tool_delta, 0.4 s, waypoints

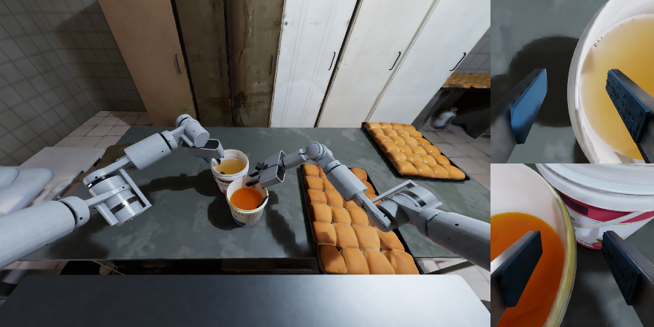R 27 607 498, -68 71 16, 27 4 96, 49. L -158 585 600, 13 92 37, 98 -6 -19, 50. Base. Camera 752, 0 71 71, 100 0 0

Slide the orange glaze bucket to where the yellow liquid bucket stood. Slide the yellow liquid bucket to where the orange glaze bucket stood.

R499500503500499500501 L499500505500499501501 B500500500
